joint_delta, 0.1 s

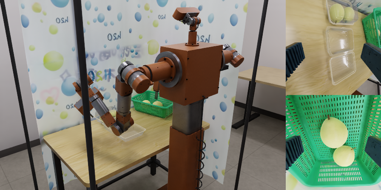R joints -61 112 -94 99 -22 -120 -9, 523 -294 136, 17 0 -99, -16 99 -2, 87. L joints -113 -101 77 -124 -28 124 -10, 472 291 194, 35 -56 -75, -11 -82 56, 80. Camera -779 960 802, 72 -60 -34, -64 -77 0

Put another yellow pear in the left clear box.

R496500502487499519516501 L500500500500500500500499
